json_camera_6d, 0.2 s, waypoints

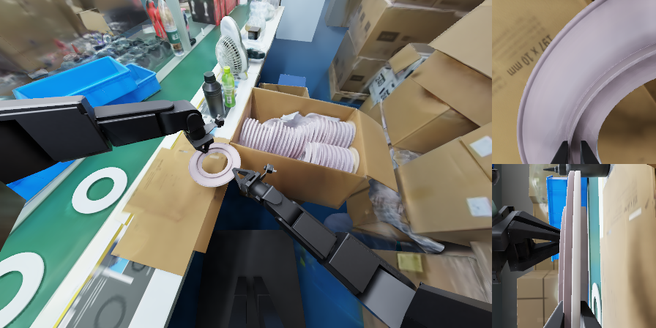R -39 27 507, -75 -55 36, 2 52 85, 8. L -162 -55 543, 3 53 85, 64 64 -42, 7. Base. Camera 543, 0 -50 -87
{"right": {"position": [-0.039, 0.027, 0.507], "rotation": [0.659, -0.646, 0.385, 0.017, 0.525, 0.851], "gripper": 0.008}, "left": {"position": [-0.162, -0.055, 0.543], "rotation": [0.769, -0.556, 0.315, 0.639, 0.644, -0.421], "gripper": 0.007}, "base": [0.000, 0.000, 0.000]}

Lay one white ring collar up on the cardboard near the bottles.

{"right": {"position": [-0.039, 0.027, 0.507], "rotation": [0.658, -0.647, 0.385, 0.017, 0.524, 0.851], "gripper": 0.000}, "left": {"position": [-0.162, -0.055, 0.543], "rotation": [0.769, -0.557, 0.314, 0.639, 0.645, -0.420], "gripper": 0.000}, "base": [0.000, 0.000, 0.000]}
